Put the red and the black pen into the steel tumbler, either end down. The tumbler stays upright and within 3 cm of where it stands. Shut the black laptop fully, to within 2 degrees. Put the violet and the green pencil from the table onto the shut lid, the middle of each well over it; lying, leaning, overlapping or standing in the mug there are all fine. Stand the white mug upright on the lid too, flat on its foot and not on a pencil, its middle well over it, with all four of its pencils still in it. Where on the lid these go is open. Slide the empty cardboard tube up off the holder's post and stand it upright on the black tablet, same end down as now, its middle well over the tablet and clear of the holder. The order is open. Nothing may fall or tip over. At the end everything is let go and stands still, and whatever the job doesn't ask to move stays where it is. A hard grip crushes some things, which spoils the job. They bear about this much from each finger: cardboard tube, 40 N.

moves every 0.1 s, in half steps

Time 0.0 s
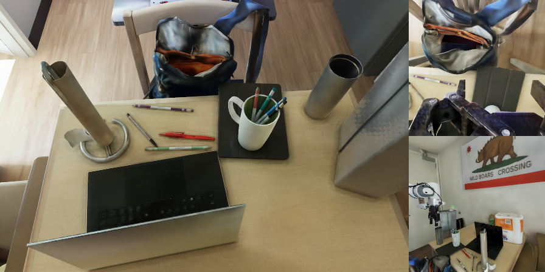C563 R516589390498599512599501511088e493487493

R498504469493500498460
R498506439487500498460
R494510412482498498460
R491508423486498500460
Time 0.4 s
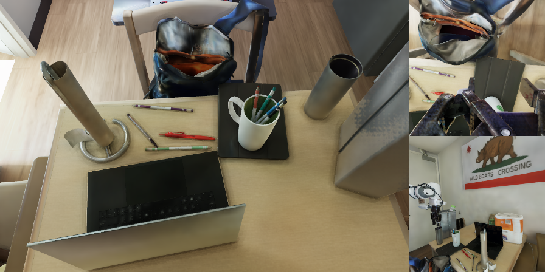C563 R517589385499600507599500511065e493487492

R486508415486498500460
R485508405483496499460
R484506392480496499460
R483506412484496501465
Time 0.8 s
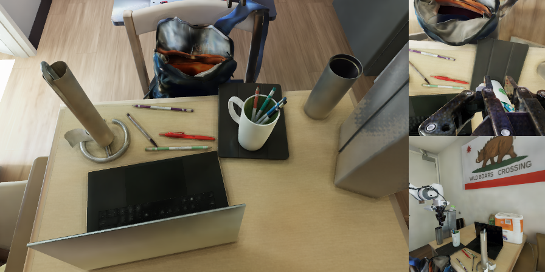C563 R517591372501600497599499511020e493488486

R483506409484496501475
R485506402483496499485
R484506392480496499495
R486504412484496501500
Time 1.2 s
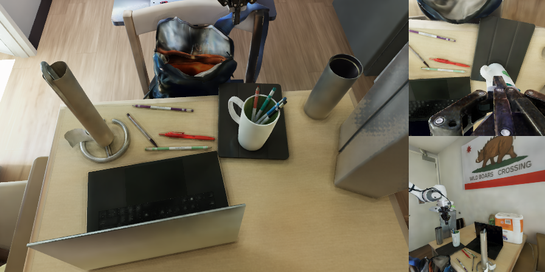C563 R516593360503599489599498511000e494490479

R484506410484496501500
R486506403482496501500
R485506391479496501500
R484506410484496501500
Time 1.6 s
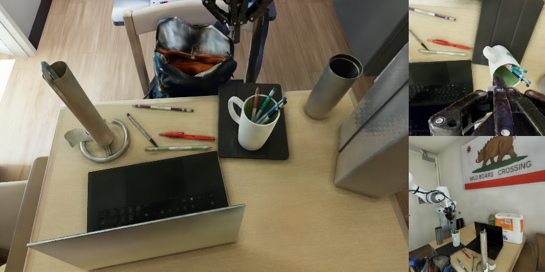C563 R515594349504598480599498512000e494492473

R484506408484496501500
R485506402483496502500
R485506391479496501500
R486506409483496502500
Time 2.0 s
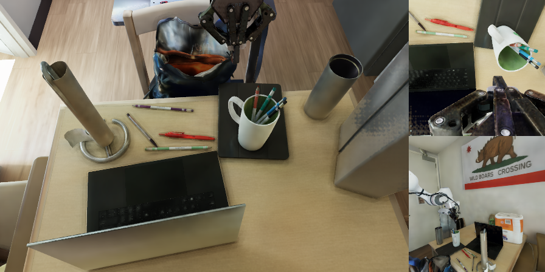C563 R515595339505596473599498512000e494495467

R484508408483496502500
R486506401482496501500
R484504389479496501500
R486504409484496501500
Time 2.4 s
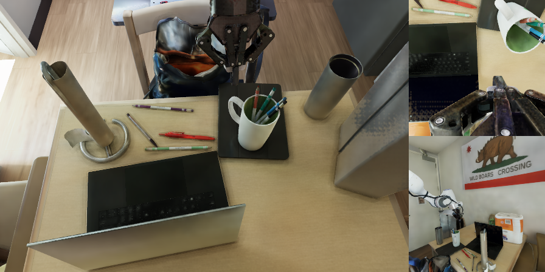C563 R514597325506593464599498513000e495499459

R486506406484496501500
R488506399482496501500
R489504386477496499500
R490504408483496499500
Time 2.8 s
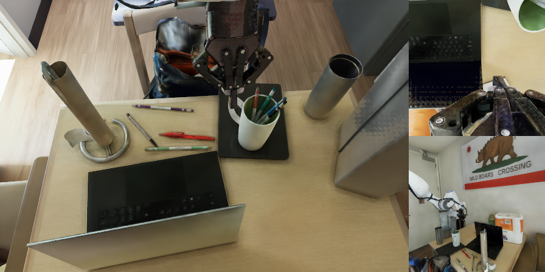C563 R512598314507590456599499514000e495504452

R490508405483496499500
R492506398482496498500
R492504387477496496500
R494504406482496498500
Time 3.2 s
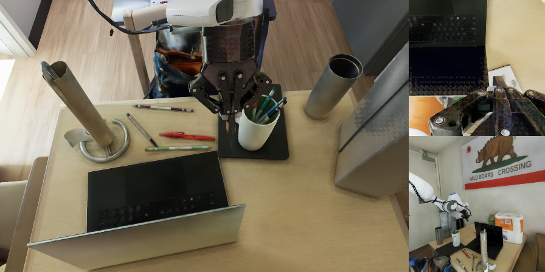C563 R511599302507586449599500515000e495511445

R495506404480496497500
R498504398480496497500
R498502387478496494500
R499502405482496495500
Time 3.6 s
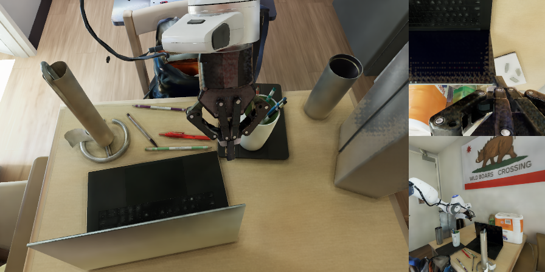C563 R511600292508581443599501515000e495518439

R497504401482496495500
R496504397479496495500
R497504385476496495500
R497502404480496494500
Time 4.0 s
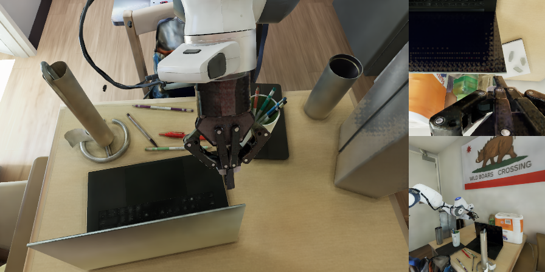C563 R510602279510576436599501516000e494529432

R497522409482496495500
R497538412483496494500
R497542418485496495500
R488544461494498497500
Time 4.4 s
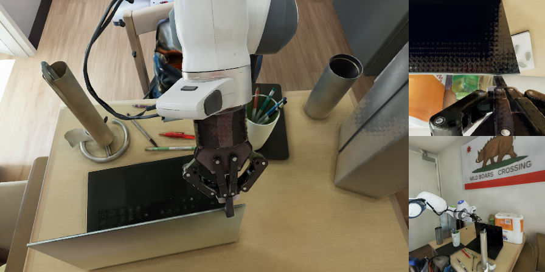C563 R510608270511572432599501517000e493541426

R477542505504498499500
R472538537511498500500
R464538564524498502500
R459540585532498505500
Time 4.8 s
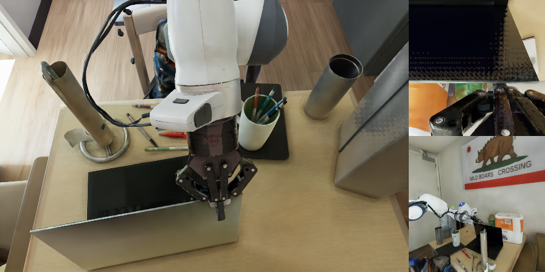C563 R506614271510574434599501516000e492543426

R459540599539496504500
R456542608541496506500
R453546610541496506500
R453550610541498506500
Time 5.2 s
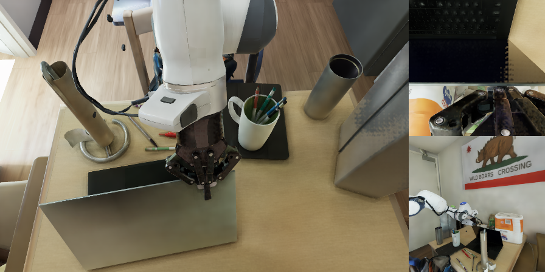C563 R501621282509585448599500516000e490537428

R463536587531498504500
R464538581527498505500
R461546581524496505500
R452556586525496506500
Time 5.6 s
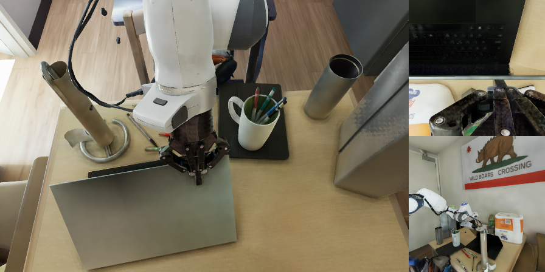C563 R496628291507590457599500517000e488534429

R458544572521498505500
R457548568517498503500
R458554567516498502500
R455562569514498503500
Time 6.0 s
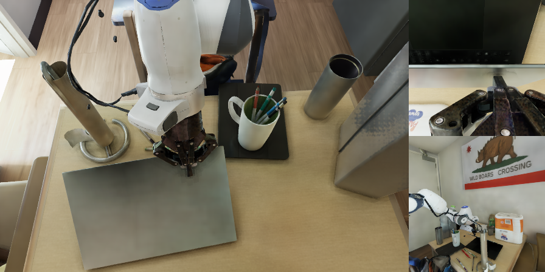C563 R491637298506593464599500516000e487533430

R463548557511498503500
R465552547510498502500
R466558537507498502500
R465566533507496502500
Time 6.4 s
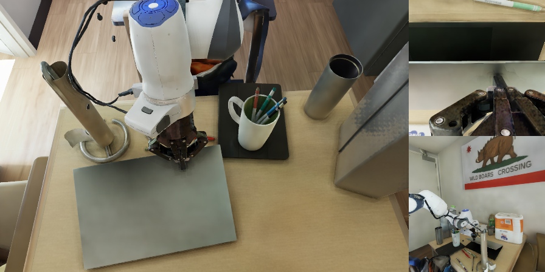C563 R487646305506595470599499516000e485534430

R468560524504498502500
R475560515504498502500
R483552508
R487546504
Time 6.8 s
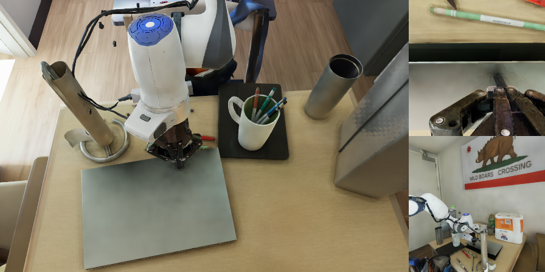C563 R484655309505596473599499516000e484537428

R490540498501498501500
R489532497
R487526493
R488522490
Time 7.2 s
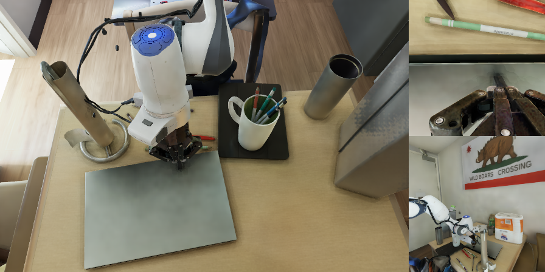C563 R484660310505597475599499516000e484539427

R489520488500496503500
R489520488
R489520488
R489516488
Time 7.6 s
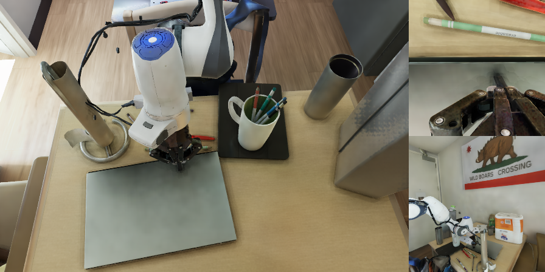C563 R484662310505597475599499517000e484541427

R489516491
R489516491
R490516493
R490516493
R489516494
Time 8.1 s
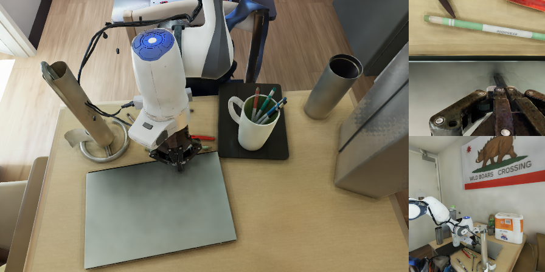C563 R484662309505596474599499517000e483541427

R490516495
R492516497
R492516497
R492516497
R492516497
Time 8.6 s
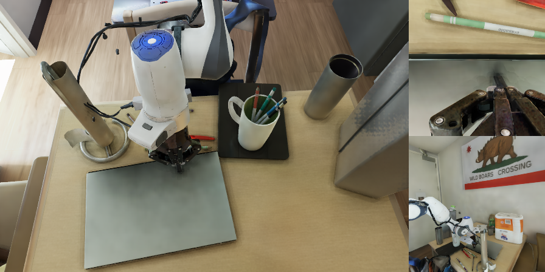C563 R483662309505596474598500518000e483541427

R492516500
R494516503
R496516504
R496516504
R496516504
R496516504
R497502506
R497488506
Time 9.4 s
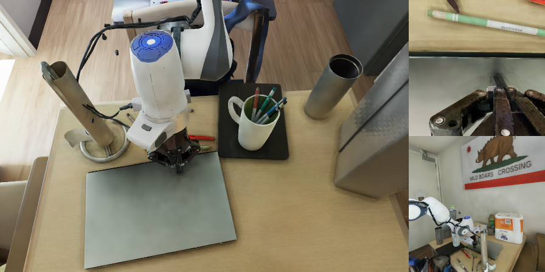C563 R483662308505596473598500518000e483542426

R501482527506484503529
R503478547508468506529
R509478574510456507526
R512480598513450507516
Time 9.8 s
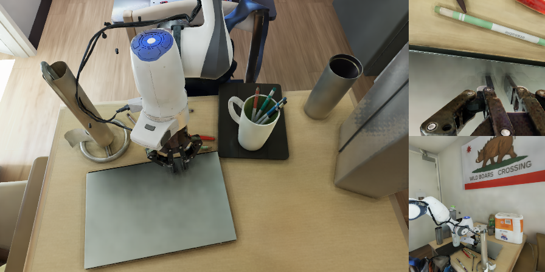C563 R483662310505597475596503529026e483541427

R513478614513446507507
R500500500500500500500
R500500500500500500500
R499500496
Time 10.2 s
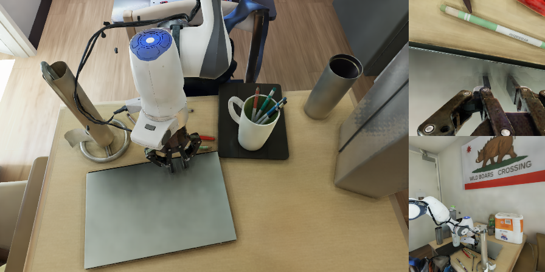C563 R483662310505597475594504534030e483541427

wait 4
R501472499
R500446500
R504436519504488502500
R507428537507474504500
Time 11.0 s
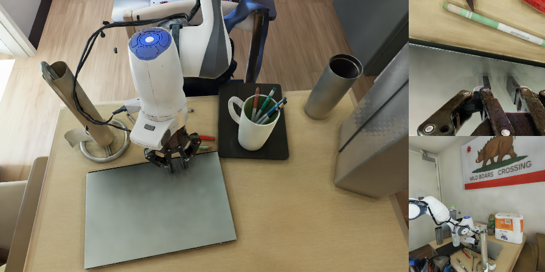C563 R482661309505597475593504536030e483540427

R513436567508458506500
R520450594510452507500
R519458587510462505500
R520466597510460505500
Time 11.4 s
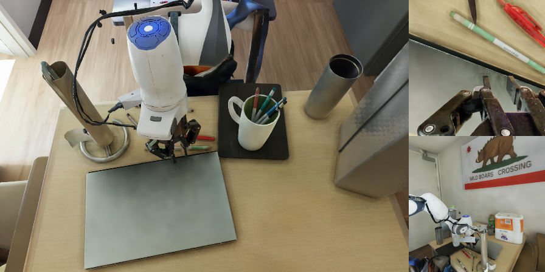C563 R483659317506598480584506554030e481534430

R521466604508456506500
R513470614510450507500
R505468616510446507500
R492468614507444507500
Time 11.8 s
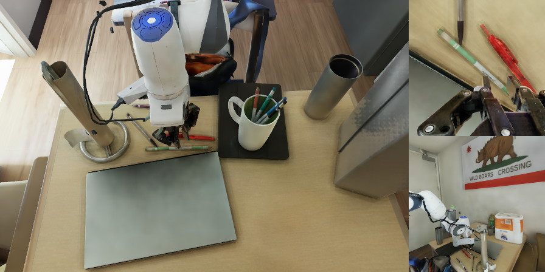C563 R484661330506599488568505573030e479529433

R482468613507444507500
R472468611505444509500
R468468607505444509500
R467468599504446507500
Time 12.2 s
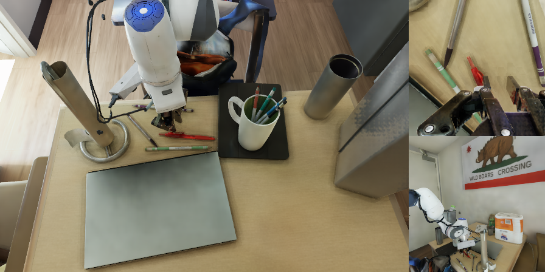C563 R479663342505600494549503587030e475524436

R470466588504452507500
R475466576503458506500
R490462553500472503500
R493462545500476503500
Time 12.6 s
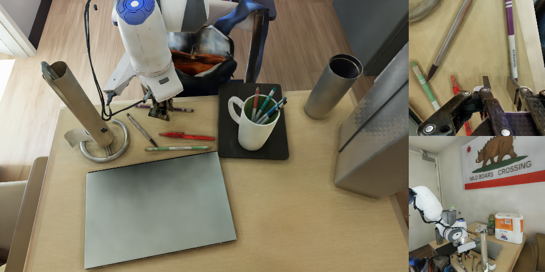C563 R473664352504600499530500595030e471521439

R495462538498480504500
R493464537498480504500
R495464535498482504500
R495464532497484503500
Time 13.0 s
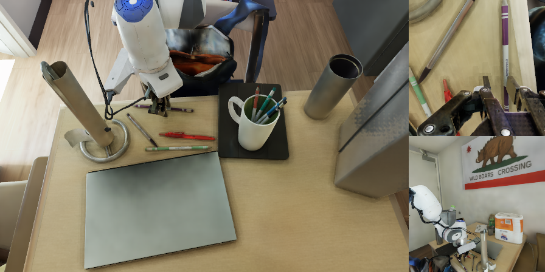C563 R471664355503600500522499598030e470520440

R495464532497484503500
R495464530497486503500
R496464528497486503500
R501462524497488503500
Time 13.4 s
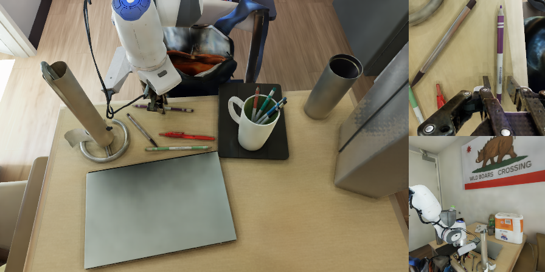C563 R468665358501600502515498599030e469519441

R504462519496492501500
R507460516496494501500
R508460514496496501500
R509462513496496501500
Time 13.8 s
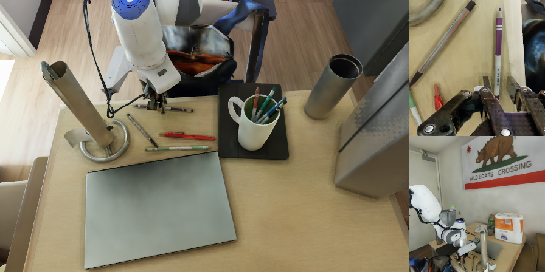C563 R468665359501600502514498599030e469518442

R508462512
R507466513
R502472511
R500484508
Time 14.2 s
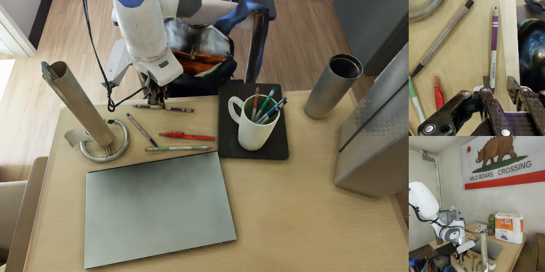C563 R469660360501600500512499599030e469515444

R501494504
hold
R502506496
R500508494
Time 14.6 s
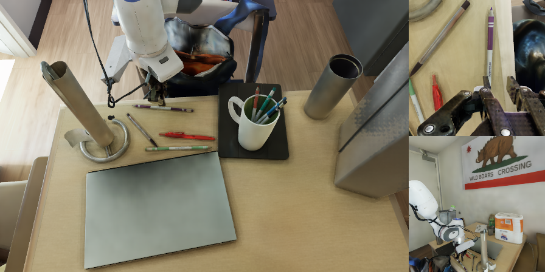C563 R469659361501600500511500599029e469514446

R500506494
R500506494
R500506494
R500506494
R500506494
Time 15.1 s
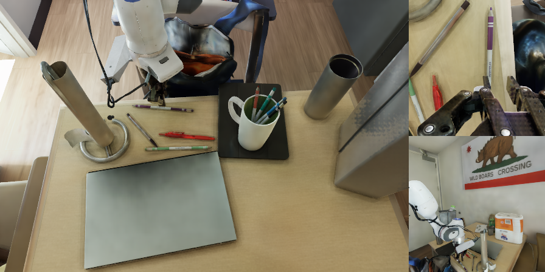C563 R469659361501600500512500599029e469514446

R500506494
R499504493
R499502493
R499500493
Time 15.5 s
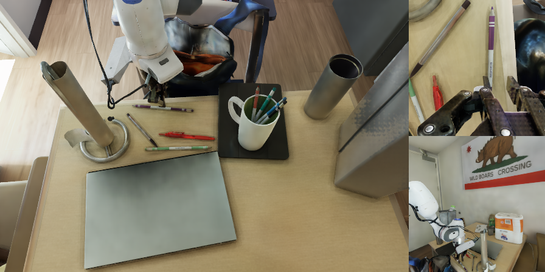C563 R469660360501600500512500599029e469515445

hold
hold
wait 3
R499512501
R496524498
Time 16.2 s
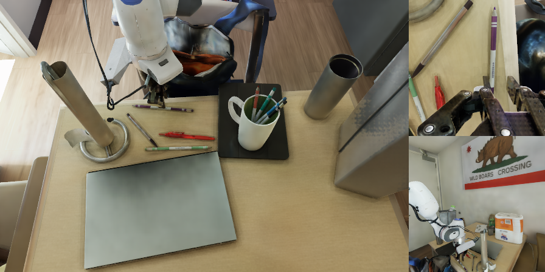C563 R469660360501600500512500599029e469515445

R494530497
R492532494
R492524494
R490520493
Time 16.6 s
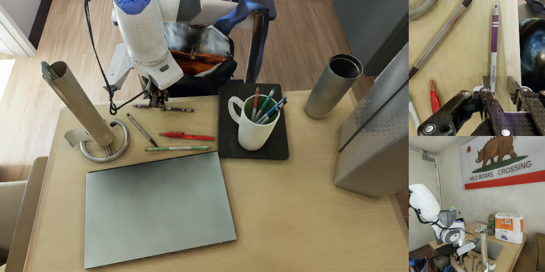C563 R469664360502600501512499599029e468518443

R492518494
R492518494
R493520496
R495520494
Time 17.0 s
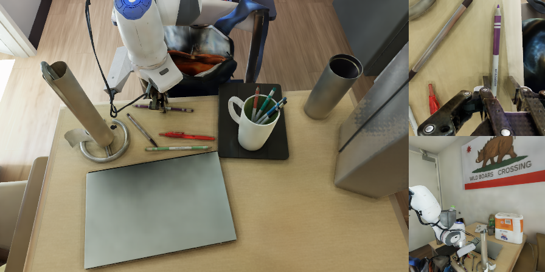C563 R469667360502600501512499599029e467519442

R496514496
R496510496
R496508496
R494508497
R494508497
R494508497
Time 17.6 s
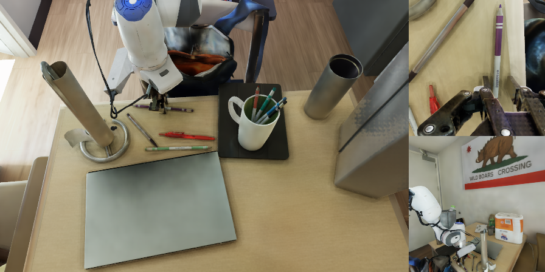C563 R469667359501600501512499599029e468520441

R496508498
R497508500
R497508503
R497508503
